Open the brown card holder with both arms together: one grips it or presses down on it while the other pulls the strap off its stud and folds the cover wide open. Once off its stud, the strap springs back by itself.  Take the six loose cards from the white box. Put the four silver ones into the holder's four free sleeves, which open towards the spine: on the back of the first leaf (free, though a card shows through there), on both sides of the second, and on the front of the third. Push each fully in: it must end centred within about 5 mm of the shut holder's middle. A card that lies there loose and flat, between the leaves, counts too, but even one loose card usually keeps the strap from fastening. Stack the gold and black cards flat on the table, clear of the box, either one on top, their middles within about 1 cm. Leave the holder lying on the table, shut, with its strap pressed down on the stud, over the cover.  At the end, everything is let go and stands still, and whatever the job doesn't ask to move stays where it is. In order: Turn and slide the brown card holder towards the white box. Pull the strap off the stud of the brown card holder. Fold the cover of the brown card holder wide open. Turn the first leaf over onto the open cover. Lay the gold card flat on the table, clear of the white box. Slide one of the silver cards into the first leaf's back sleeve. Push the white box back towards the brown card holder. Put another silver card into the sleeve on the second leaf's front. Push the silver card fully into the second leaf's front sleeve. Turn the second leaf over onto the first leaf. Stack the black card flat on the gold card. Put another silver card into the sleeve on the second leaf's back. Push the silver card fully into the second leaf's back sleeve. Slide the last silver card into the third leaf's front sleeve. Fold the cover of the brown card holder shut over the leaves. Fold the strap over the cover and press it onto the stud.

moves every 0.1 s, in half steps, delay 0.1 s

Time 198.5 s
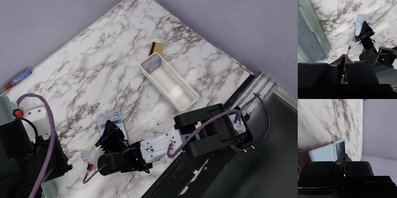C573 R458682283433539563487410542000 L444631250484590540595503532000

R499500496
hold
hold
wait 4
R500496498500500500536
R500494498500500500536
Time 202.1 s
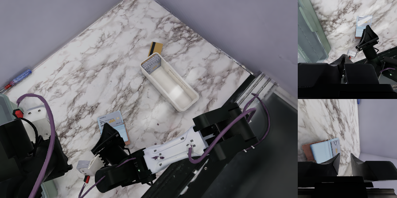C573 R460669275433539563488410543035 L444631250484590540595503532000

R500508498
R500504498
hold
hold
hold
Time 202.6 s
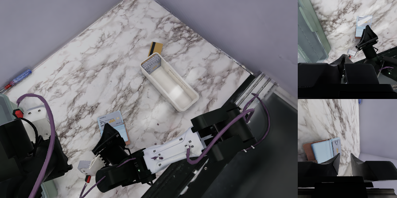C573 R460671275433539563486410542035 L444631250484590540595503532000

R527482537490508500509
R555464573480518501509
R576450603463534501507
R582426616446550507500
R573430608435562512500
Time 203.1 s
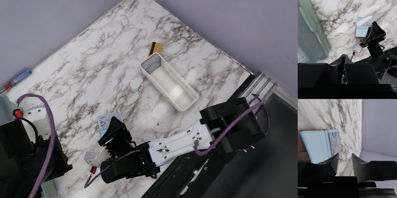C573 R468669283439546565487413548044 L444631250484590540595503532000

R572452585430564507500
R570470567427566503500
R578480559423566498500
R584480560423568498500
R586478559422570500500
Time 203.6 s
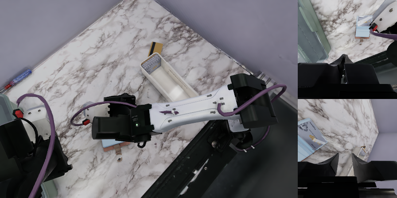C573 R478661304464570562519440578044 L444631250484590540595503532000

R588484559422570500500
R590490558422570502500
R590500558422568502500
R590508558422568502500
R586514557422566502500
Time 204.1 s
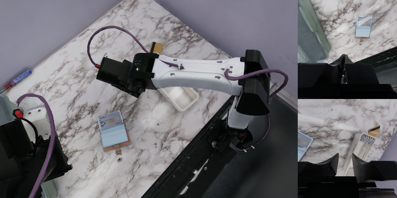C573 R492662320484589543551470581044 L444631250484590540595503532000

R580518557422566502500
R554528528441546502500
R530534497459526502500
R510526473476510502500
R499520463482502502500
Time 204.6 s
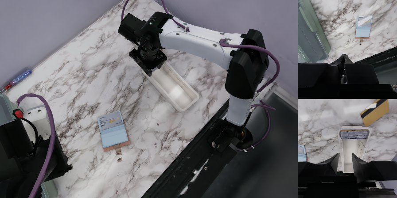C573 R504668333494598517576494565044 L444631250484590540595503532000

R498512476488504503500
R498504484490504502500
R501500487492506502500
R501498487492504502500
R503498487492504500500
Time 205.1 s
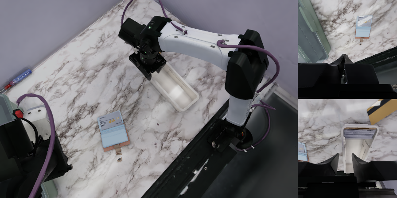C573 R504670331493599514575496565044 L444631250484590540595503532000

R503498487492504500500
R505498486492504500500
R506498490494504499500
R506498492
R507498496
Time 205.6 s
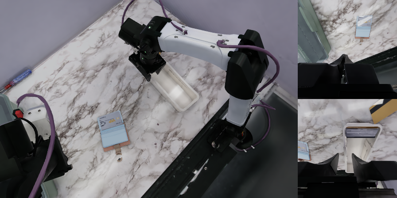C573 R503670329491599512577499564044 L444631250484590540595503532000

R506498499
R504498501
hold
hold
hold
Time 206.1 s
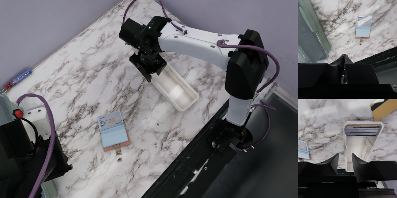C573 R504670329493599510577499564044 L444631250484590540595503532000

R500512502
R500524502
R500528502
R493526506
R488522509505500505500
R486522510505500505500
R490524509505500503500
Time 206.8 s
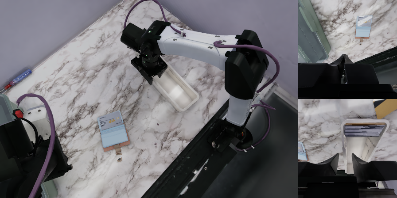C573 R505675328494599509577499564044 L444631250484590540595503532000

R490520511
R490520511
R492522510
R492520508
R494518508
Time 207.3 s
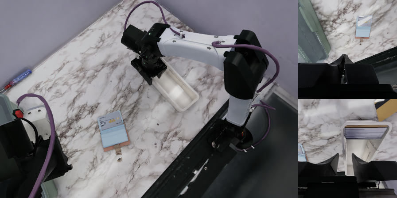C573 R505676328493599510577499564044 L444631250484590540595503532000

R494514510
R494510510
R494510508
R496510507
R496510507
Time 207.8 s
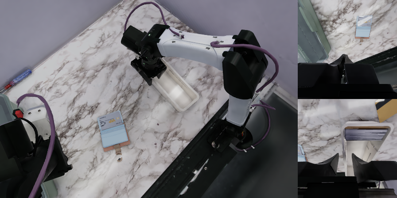C573 R505677328493599510577499564044 L444631250484590540595503532000

R498508507
R499504504
hold
hold
hold
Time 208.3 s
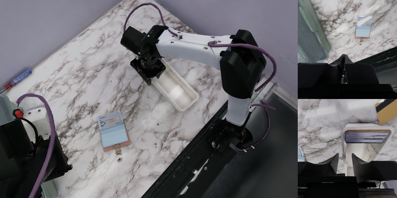C573 R504679329493599511577499564044 L444631250484590540595503532000

R502498500500500500460
R502498500500500500460
R502498500500500500468
hold
hold
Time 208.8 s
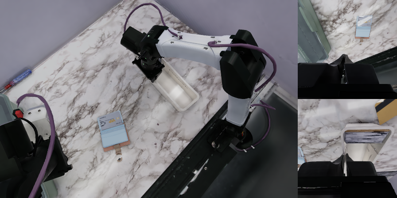C573 R504679329493599511577498564005 L444631250484590540595503532000

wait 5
R499498496500496500496
R496496493500492500496
R492496483500486500496
R486498477500478500496
R481498465500470500496
R477496456500464500496
R474498453500460500496
R474498451498460500496
R476498452499460502496
